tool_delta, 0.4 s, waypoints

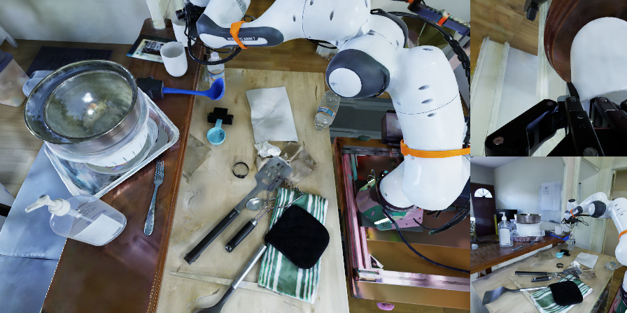R -157 605 868, -26 79 55, -90 0 -43, 13. Camera 862, 0 89 45, 100 0 0

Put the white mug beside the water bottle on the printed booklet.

R503505511501499500492
